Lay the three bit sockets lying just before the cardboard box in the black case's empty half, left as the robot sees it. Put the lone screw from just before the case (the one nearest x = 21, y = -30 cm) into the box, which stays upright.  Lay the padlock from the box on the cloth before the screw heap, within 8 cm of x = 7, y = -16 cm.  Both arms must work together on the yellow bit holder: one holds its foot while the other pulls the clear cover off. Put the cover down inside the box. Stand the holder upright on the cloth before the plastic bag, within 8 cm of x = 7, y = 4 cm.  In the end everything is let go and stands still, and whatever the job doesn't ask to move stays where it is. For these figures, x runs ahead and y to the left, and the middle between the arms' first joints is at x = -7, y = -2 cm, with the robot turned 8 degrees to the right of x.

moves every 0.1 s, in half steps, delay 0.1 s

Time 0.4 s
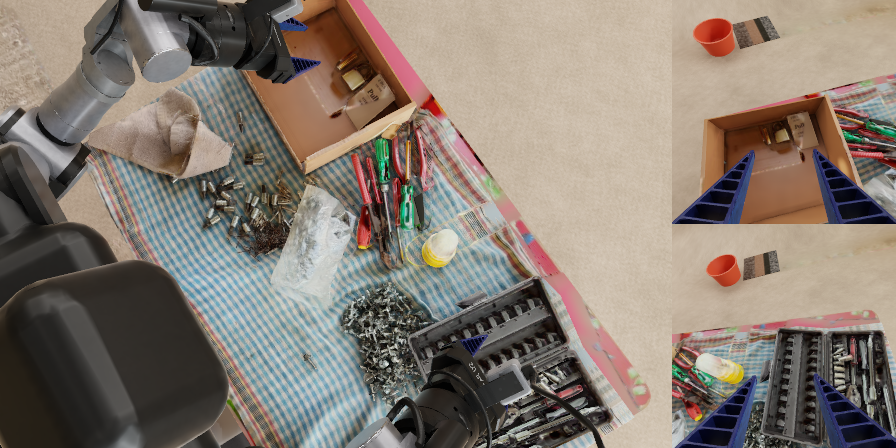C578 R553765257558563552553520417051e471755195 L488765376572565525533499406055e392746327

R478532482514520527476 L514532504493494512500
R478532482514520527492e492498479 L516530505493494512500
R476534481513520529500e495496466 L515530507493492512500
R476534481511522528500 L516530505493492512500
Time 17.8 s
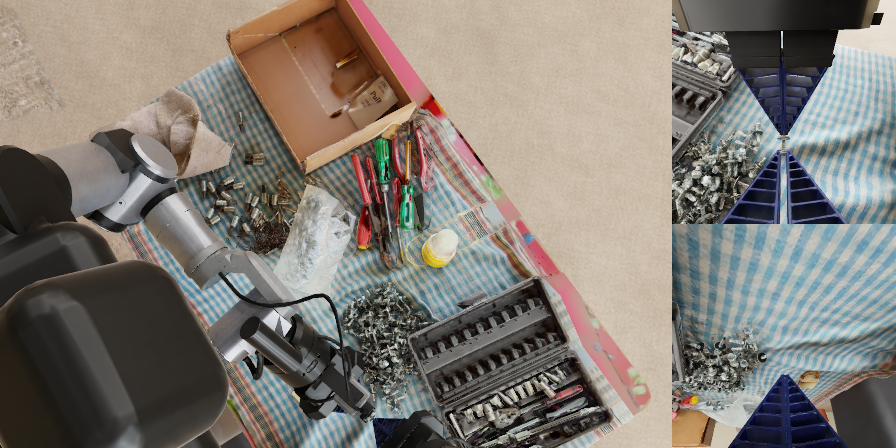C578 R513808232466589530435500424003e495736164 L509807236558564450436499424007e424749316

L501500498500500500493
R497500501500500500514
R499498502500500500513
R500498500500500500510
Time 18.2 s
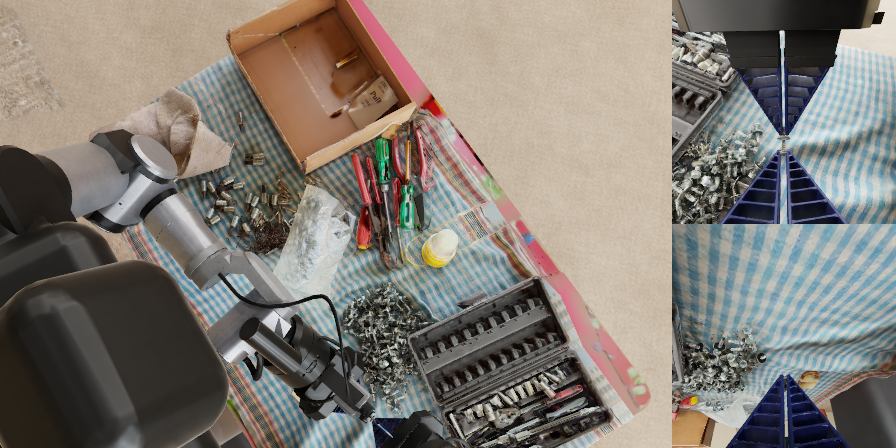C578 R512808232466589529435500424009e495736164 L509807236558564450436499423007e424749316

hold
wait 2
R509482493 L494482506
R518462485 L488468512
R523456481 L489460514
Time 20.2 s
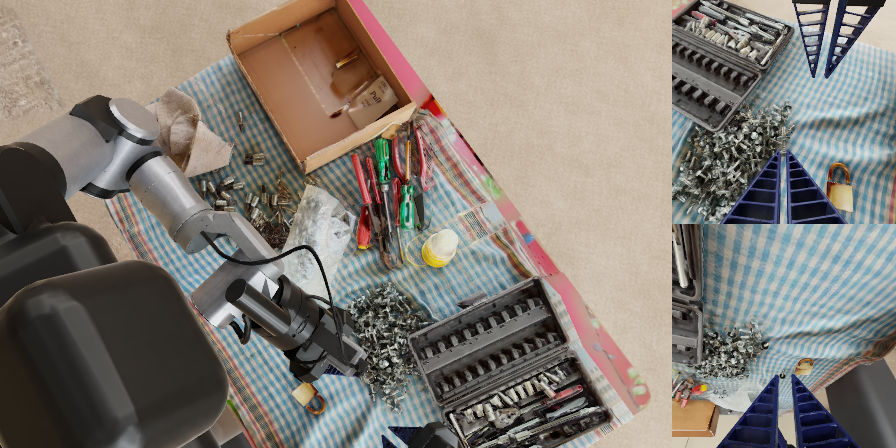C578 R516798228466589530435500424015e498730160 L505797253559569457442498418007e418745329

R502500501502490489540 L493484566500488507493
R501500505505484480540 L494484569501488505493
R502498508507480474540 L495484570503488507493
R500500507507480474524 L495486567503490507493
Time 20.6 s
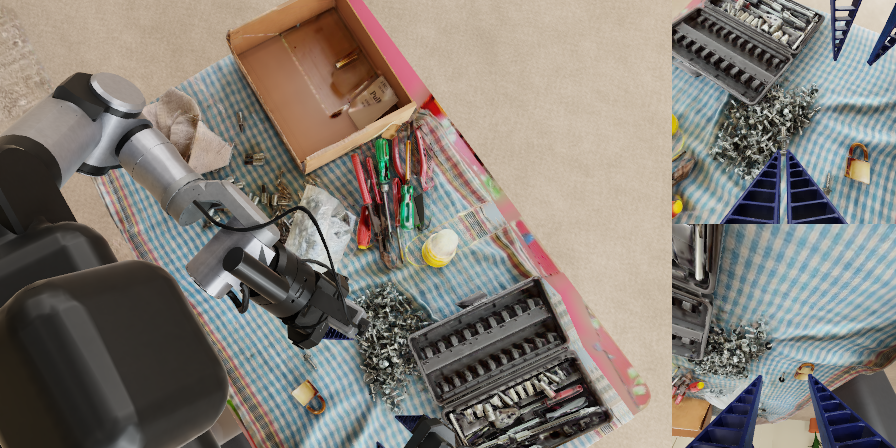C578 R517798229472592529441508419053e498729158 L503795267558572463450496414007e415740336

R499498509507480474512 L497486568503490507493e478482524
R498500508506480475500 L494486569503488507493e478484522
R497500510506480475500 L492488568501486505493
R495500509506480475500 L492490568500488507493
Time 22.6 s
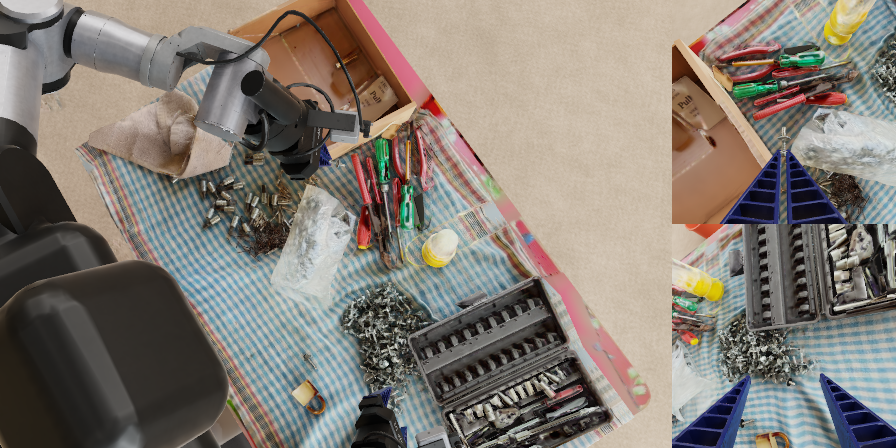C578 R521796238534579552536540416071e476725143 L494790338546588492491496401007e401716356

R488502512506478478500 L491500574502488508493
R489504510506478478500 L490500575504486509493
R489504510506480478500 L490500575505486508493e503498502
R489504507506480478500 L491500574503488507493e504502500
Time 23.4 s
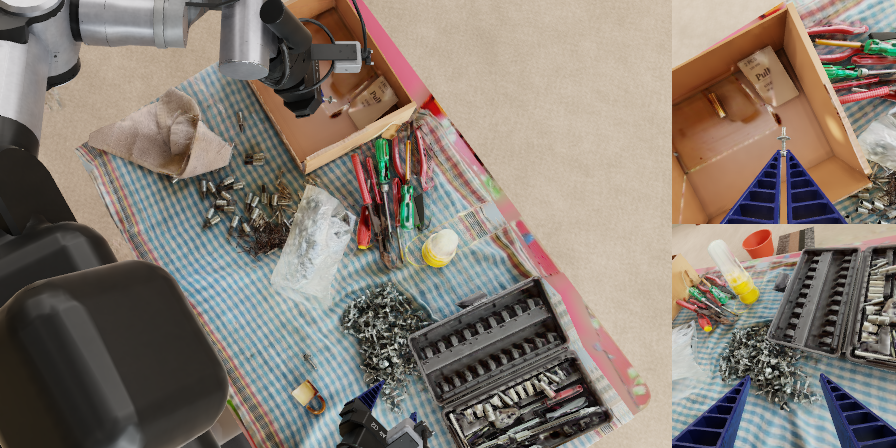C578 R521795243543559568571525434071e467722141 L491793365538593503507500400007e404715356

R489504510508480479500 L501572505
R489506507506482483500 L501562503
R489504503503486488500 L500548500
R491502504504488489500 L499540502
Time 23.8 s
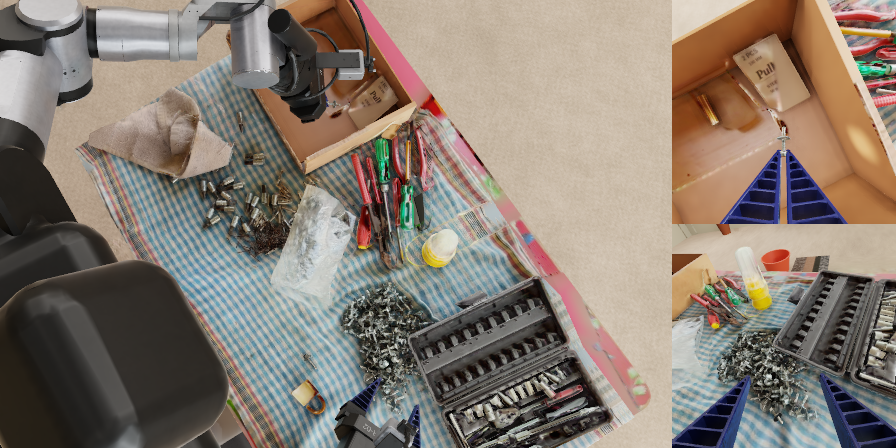C578 R521795244543549576582515444071e465723141 L493805367538592503508500400007e407720354

R490502505504488489500 L499536502
R490506505503490490500 L499532502
R490504505502490492500 L499526502
R491502504502492497500 L500518500
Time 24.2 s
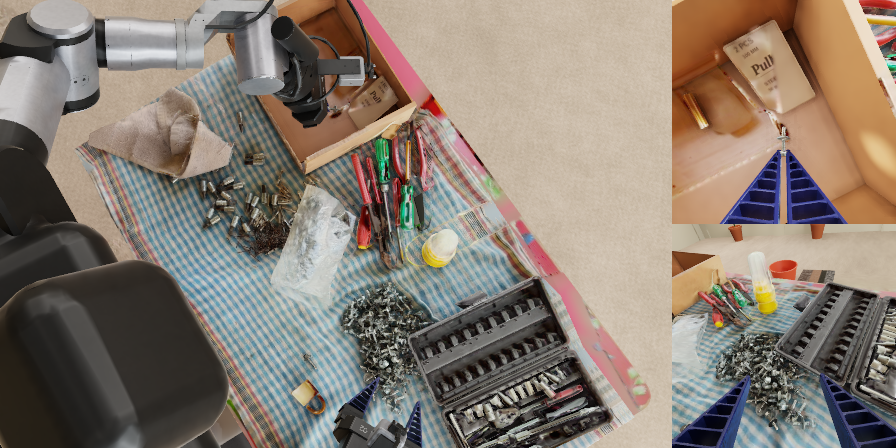C578 R521795245542544579586508450071e464724141 L493811367538593503508500400007e408723352

R491500504503492495500 L500514500
R491500504502490492500 L499514502
R492502505502490492500 L499516502
R492502505503490490500 L498516499
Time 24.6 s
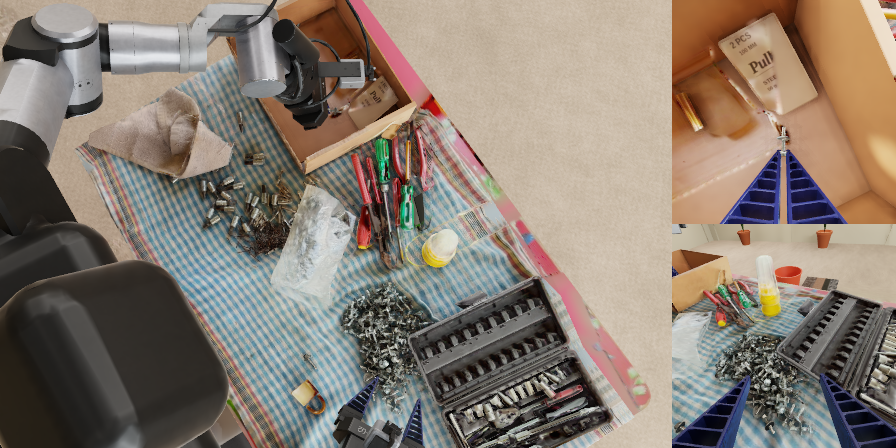C578 R521795246541540582589503454071e464724142 L493814367538593503508500400007e409724351

R491502504502490492500 L498514499
R492502502502494497500 L497510501499500502514
R492500502 L497508501499500502513
R492500502 L500504500500500500510
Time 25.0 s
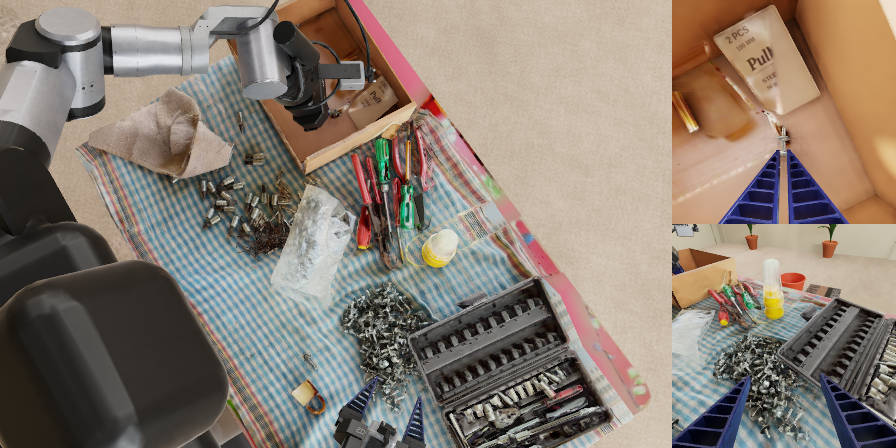C578 R521795246539537584591499458071e465725142 L493815367537593503508500400013e410725350

R492500502
R492500502
R493500500 L497504498
L497502498
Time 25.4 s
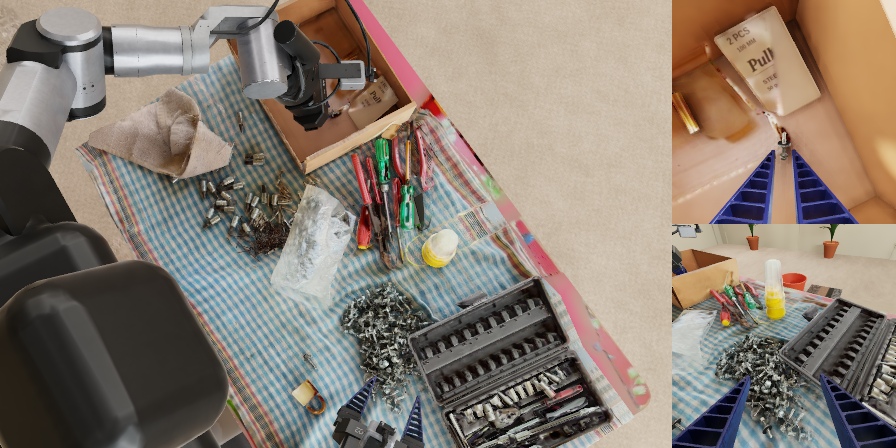C578 R520795246539537584591499458071e465725142 L493815367537593503508500400019e410725350

hold
hold
hold
hold
L497464501501498503512
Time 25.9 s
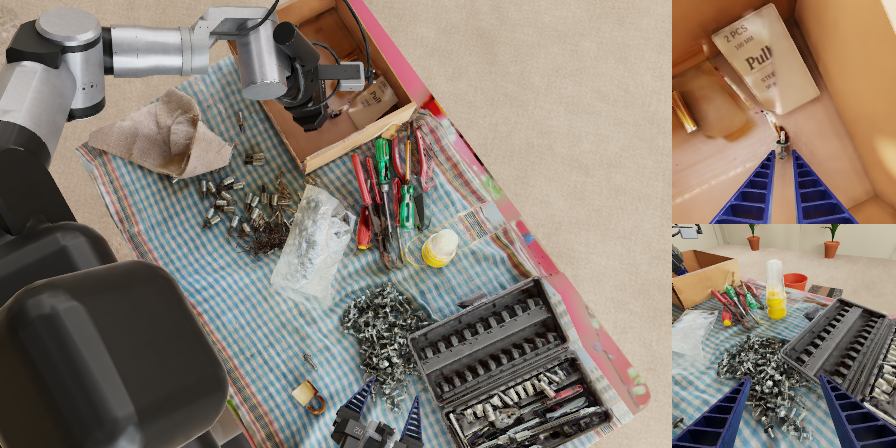C578 R520795246538537585591500459071e465725142 L493816367537593503508500400019e410725351

L493426500500498504512
L497396501501500503507
L495390497501498503500
L480416483
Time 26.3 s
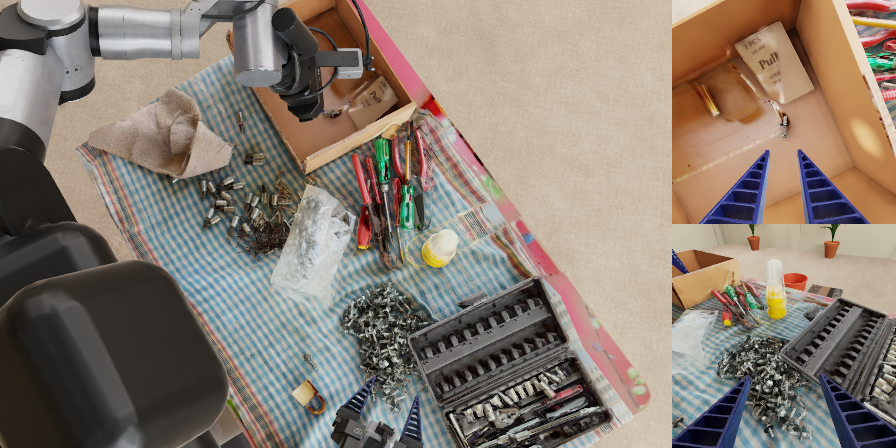C578 R520795246538537585591500459071e465725142 L490801367534594503510500401030e406719355

L464442471499500502500
L447476461
L449488460499500502500e454492498
L446498458500500504500e454496495
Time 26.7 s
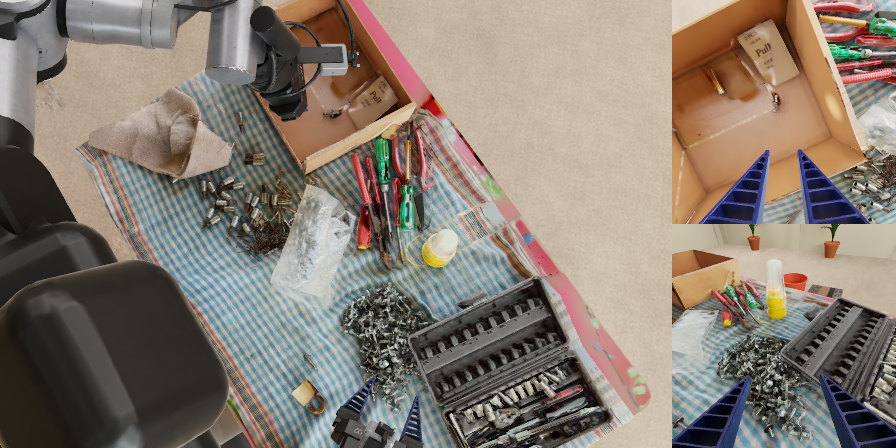C578 R520795246538537585591500459071e465725142 L482791362532595504511500401030e399712357

L447496461
L447496464501498503500
L447496464
L447496461499500502500
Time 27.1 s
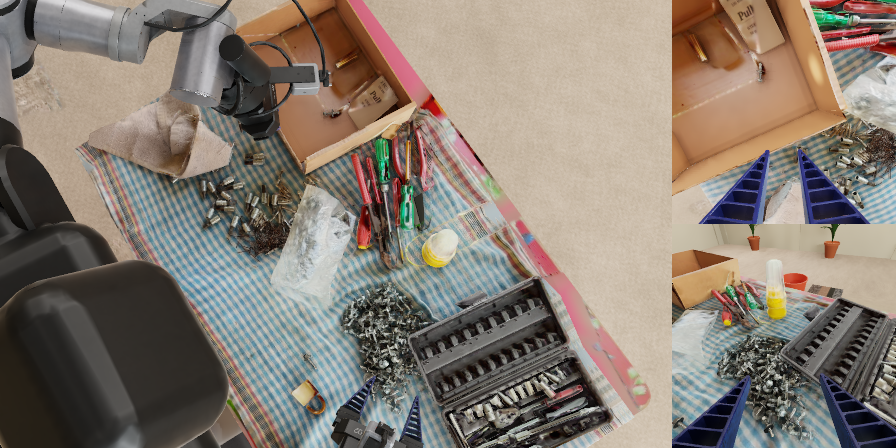C578 R520795246538537585591500459071e465725142 L471791354530595504513500401030e390709357

L447498461498500503500
L453514465
L459530471500498504500
L475544483e490532485
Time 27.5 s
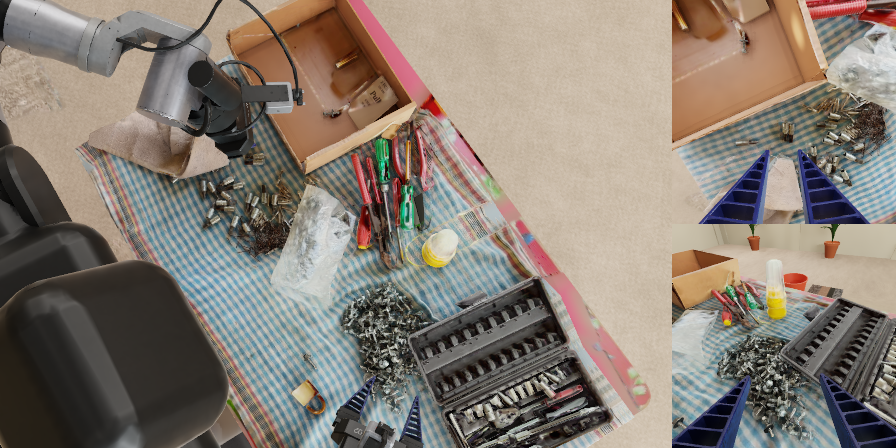C578 R520795246538537585591500459071e465725142 L461793347528596504514500401030e383707356

L492546490
L497540501
L499524502
L499520502499498502500
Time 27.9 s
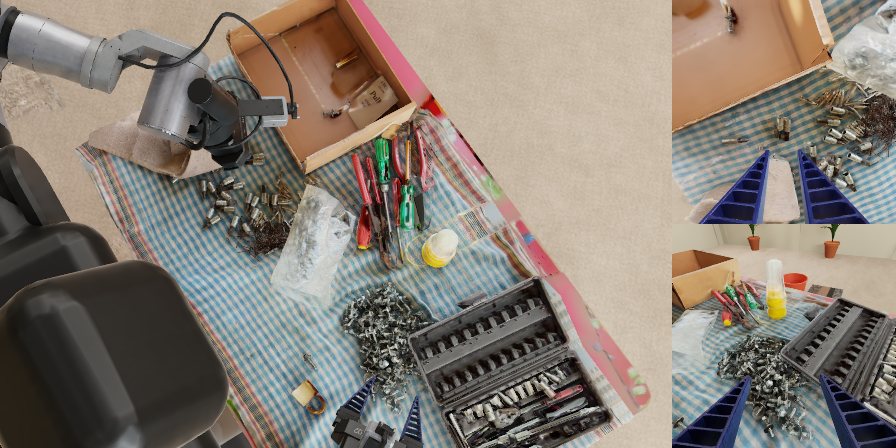C578 R520795246538537585591500459071e465725142 L459801346527596504514500401030e382712353

L502520501
L503520502
L503516502
L501514503501500503500
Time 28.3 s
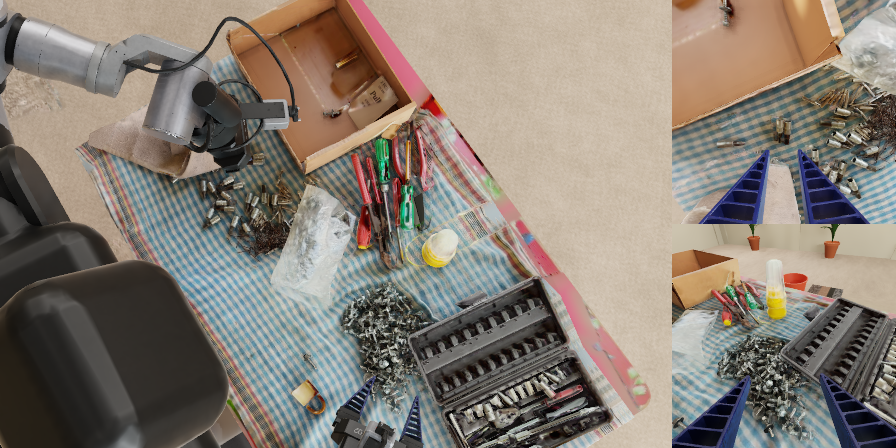C578 R520795246538537585591500459071e465725142 L459804346526597503515500401030e383715353

L502512501
L503510502
L503512502
L503510502
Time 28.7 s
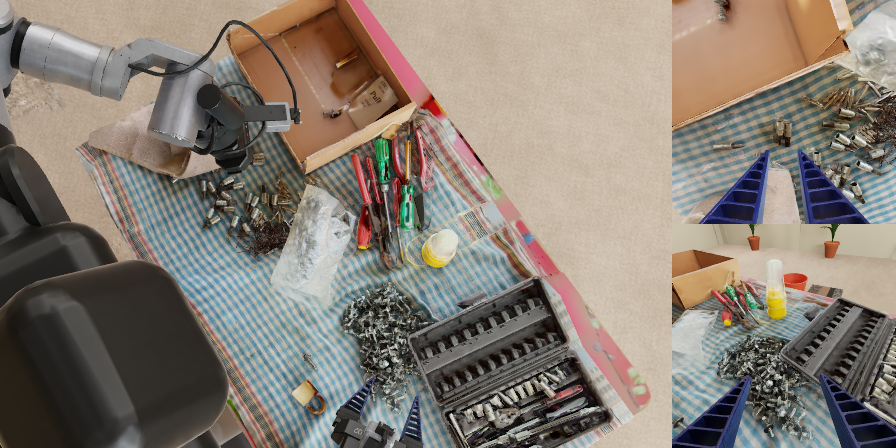C578 R520795246538537585591500459071e465725142 L459807346525597504515500401030e384716352

L502504501
hold
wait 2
L504520500
L506542501500504500500
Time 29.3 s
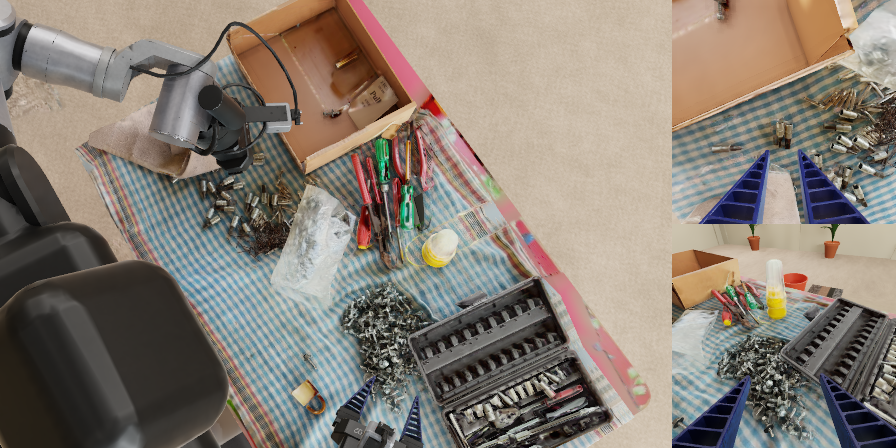C578 R520795246538537585591500459071e465725142 L460808346525597504515500401030e384717352

L504544500
L505534503
L508528502
L507528500
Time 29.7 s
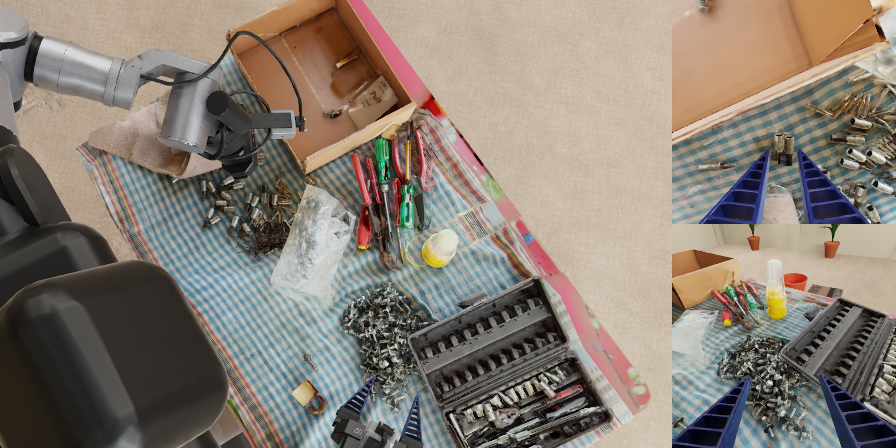C578 R520795246538537585591500459071e465725142 L461816346525597503513500401030e386722350

L504516500500500500470
L502504501500500500470
L498502499500500500479
L498502499500500500479
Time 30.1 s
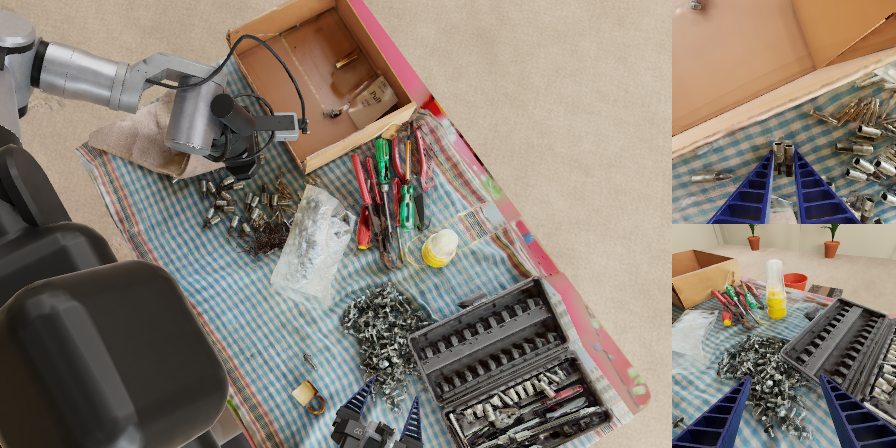C578 R520795246538537585591500459071e465725142 L462818346525597504513500401021e387723349

L498502499500500500479
L492476498
L488450497
L489428498
L488422497
L489428498
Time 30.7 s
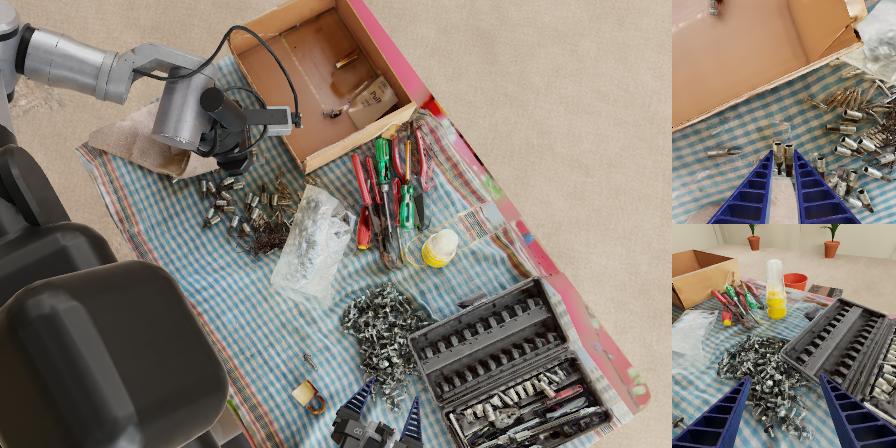C578 R520795246538537585591500459071e465725142 L459809346524597503513500401021e384717352

L491436499
L496464500e489484503
L500486500e495502497
hold
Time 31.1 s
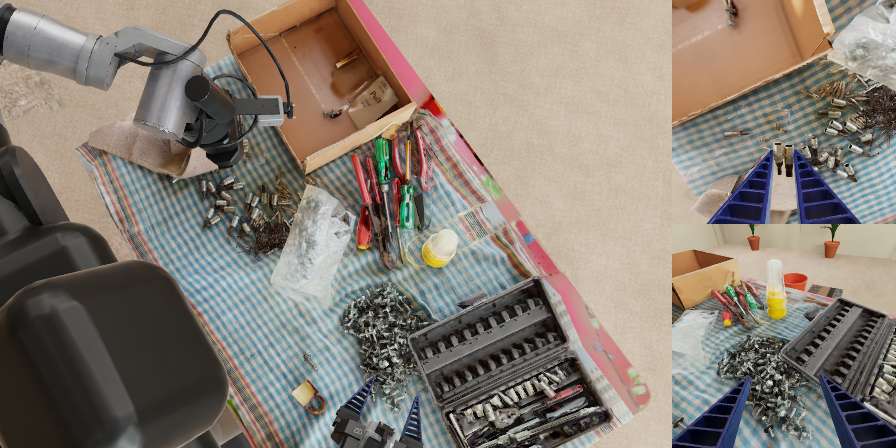C578 R520795246538537585591500459071e465725142 L457799346525597503513500401021e381710354

L504498500
hold
hold
hold
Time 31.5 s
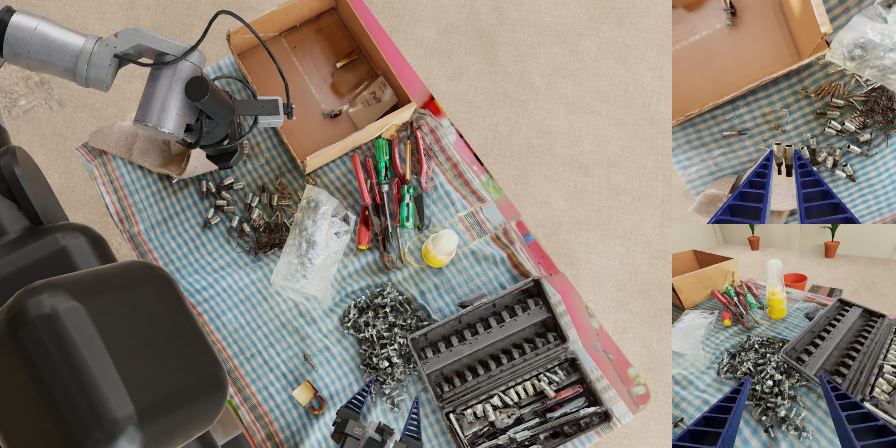C578 R520795246538537585591500459071e465725142 L457799345525597503513500401021e381712353

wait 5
L516496477498504496490
L532492454498508492490
L542492439498512492490
L542494439498512492490
L545494441497510489490
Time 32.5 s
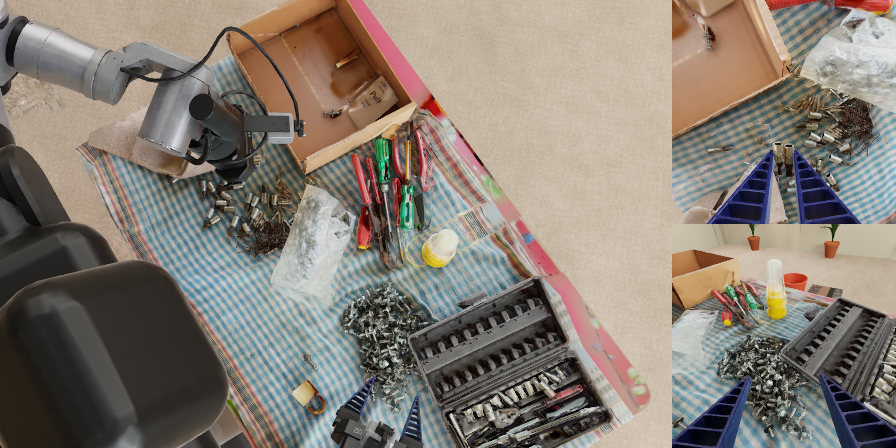C578 R520795246538537585591500459071e465725142 L464797337530595501507499400021e384716352

L544496442496510491490
L547498444498512492490
L551498447498512492490
L551500447498510492490
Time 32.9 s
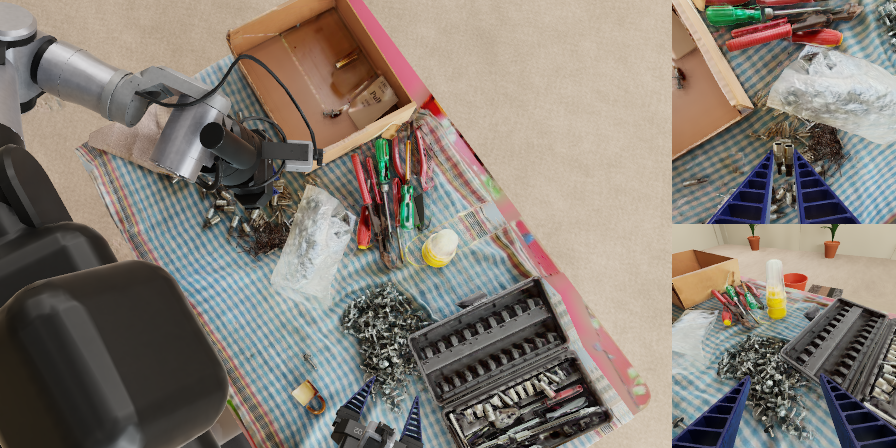C578 R520795246538537585591500459071e465725142 L474796326537593498499498400021e390723350

L550502451499510490490e533542476
L549502450498510492490e532540475
L548504452498510492490
L550502451498510492490
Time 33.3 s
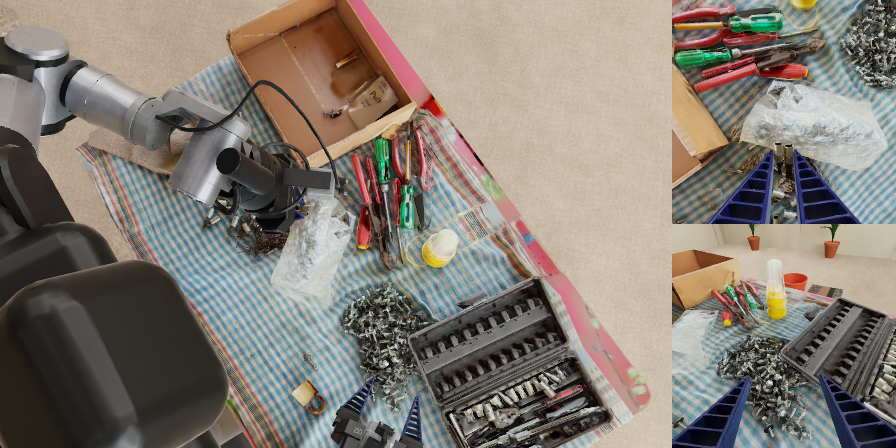C578 R520795246538537585591500459071e465725142 L485796316543590494492497400021e398731346

L549502450498510492490
L550502451498510492490
L550504451498510492490
L550502451498510492490
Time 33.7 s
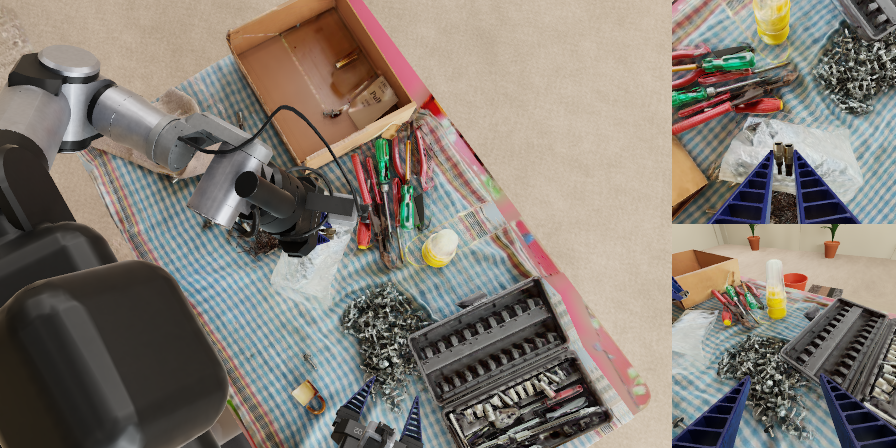C578 R520795246538537585591500459071e465725142 L495796306548587490484497401021e406736342

L550502451498510492490
L549502450499512490490
L549504450499512490490
L546504446498510492490e533522464
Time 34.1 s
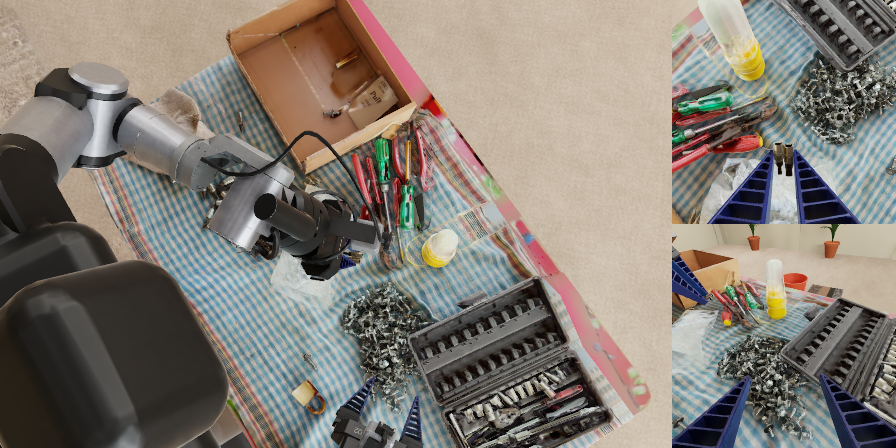C578 R520795246538537585591500459071e465725142 L506796296553583485476497403021e414740337

L546504446498510492490e533522464
L545504445498510492490
L544504447498510492490
L540504442498510492490
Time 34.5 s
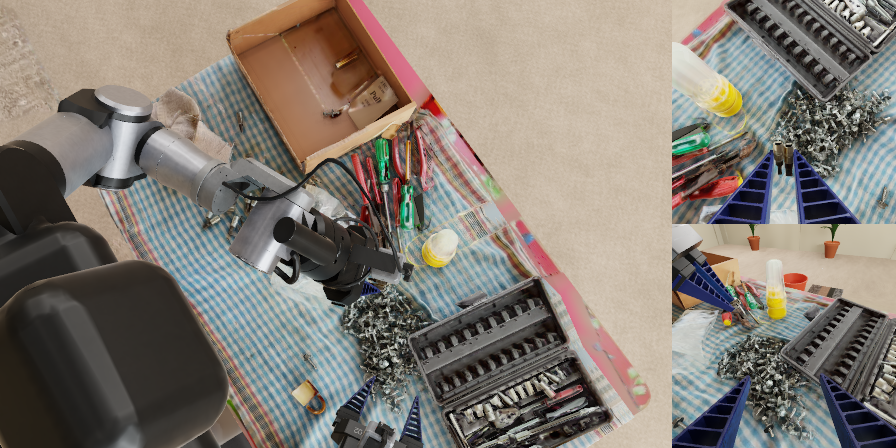C578 R520795246538537585591500459071e465725142 L516796285557579479469498405021e421743330

L538504444498510492490
L540506442498510492490
L540508445501510491490
L543518449500508493490
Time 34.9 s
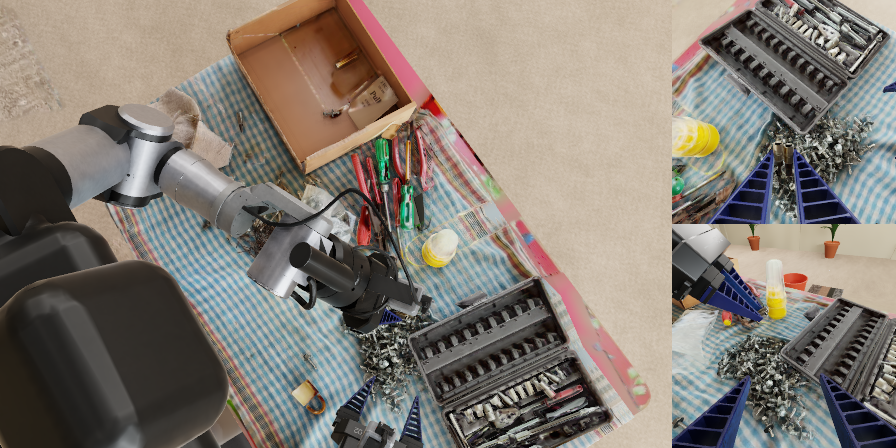C578 R520795246538537585591500459071e465725142 L525796273561575474462499407021e428745324

L547524453500506496490
L546534467
L540534475
L529532487
